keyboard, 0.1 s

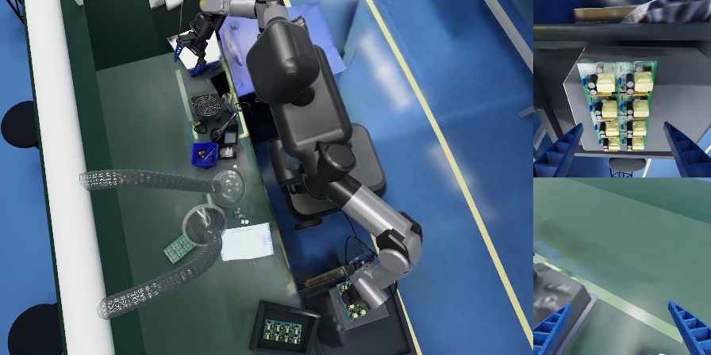R -373 1206 809, -56 59 -57, -72 -1 69, 102. L 360 1320 -190, 9 97 -24, 94 -1 34, 85. Camera 1385, 0 97 23, 100 0 0

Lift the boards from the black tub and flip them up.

L> f2
